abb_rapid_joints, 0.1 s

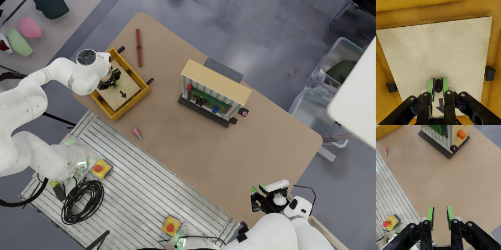R joints -54 -38 28 -132 49 91 -86, 424 -386 307, 20 48 -86, 81 -58 -14, 23. L joints 2 -10 0 -147 1 139 -77, 439 424 40, 0 1 -100, 98 -20 0, 14. Camera 361 -111 1267, 11 8 -99, 59 -81 0
T_ROB_R: MoveAbsJ [-54.0,-37.5,28.5,-131.6,48.5,91.1,-86.1], vmax, fine, tool0;
T_ROB_R: g_MoveTo 23.1;
T_ROB_L: MoveAbsJ [1.8,-9.8,0.5,-147.2,1.1,138.7,-76.5], vmax, fine, tool0;
T_ROB_L: g_MoveTo 14.1;

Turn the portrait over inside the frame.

T_ROB_R: g_MoveTo 22.9;
T_ROB_L: MoveAbsJ [1.9,-9.3,0.5,-147.5,1.0,139.7,-76.4], vmax, fine, tool0;
T_ROB_L: g_MoveTo 0.0;
